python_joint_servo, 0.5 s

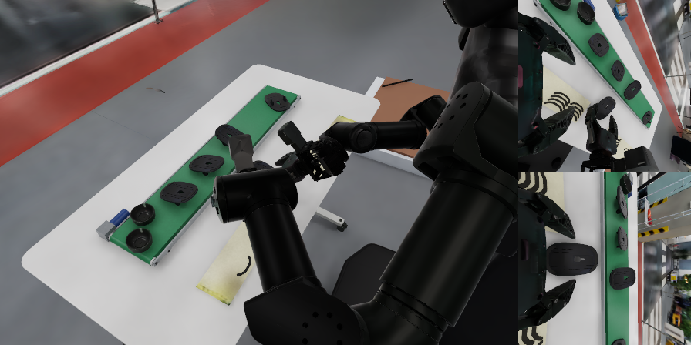R joints -5 -11 40 -106 -42 36 -58, 450 -22 17, 75 -3 -66, -4 -100 0, 96. L joints -28 62 -40 -124 57 53 -4, 431 150 105, 41 -49 -77, -77 -64 0, 96. Camera 113 645 799, 33 -62 -72, -88 -47 0
right.servo_j([-0.088, -0.184, 0.698, -1.846, -0.741, 0.625, -1.011])
right.gripper.move(0.096)
left.servo_j([-0.483, 1.084, -0.704, -2.157, 0.996, 0.922, -0.063])
left.gripper.move(0.096)

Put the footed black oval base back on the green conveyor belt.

right.servo_j([-0.143, -0.227, 0.763, -1.810, -0.817, 0.559, -1.055])
right.gripper.move(0.081)
